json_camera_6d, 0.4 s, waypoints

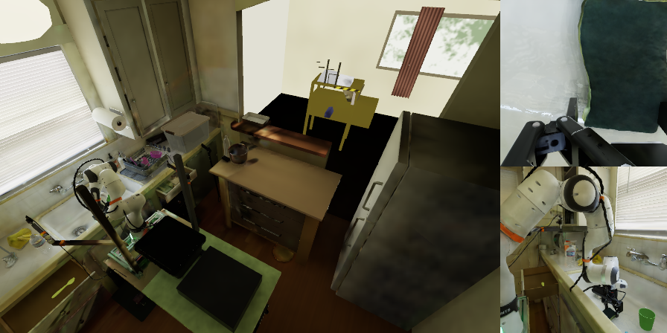R -1351 468 2153, 2 71 70, -32 67 -67, 76. Camera 1755, 0 -76 -64
{"arm": {"position": [-1.351, 0.468, 2.153], "rotation": [0.946, 0.212, -0.245, -0.323, 0.669, -0.670], "gripper": 0.076}}

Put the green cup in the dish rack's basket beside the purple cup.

{"arm": {"position": [-1.350, 0.401, 2.117], "rotation": [0.827, 0.420, -0.374, -0.560, 0.556, -0.615], "gripper": 0.076}}
